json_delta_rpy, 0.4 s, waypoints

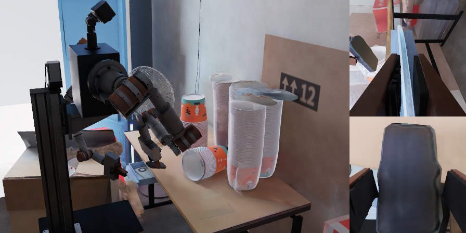R 236 -15 79, 31 15 -94, 18 -98 -10, 59. L 104 126 -34, 50 -85 -15, -9 12 -99, 9. Camera -334 -1717 992, 35 87 -34, 93 -37 0

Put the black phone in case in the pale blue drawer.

{"right": {"position": {"x": -79.6, "y": 81.6, "z": 7.3}, "rotation": {"roll": -2.0, "pitch": 7.7, "yaw": -1.5}, "grip": 0.76}, "left": {"position": {"x": 0.1, "y": 0.0, "z": 0.0}, "rotation": {"roll": 0.0, "pitch": 0.1, "yaw": 0.0}, "grip": 0.06}}
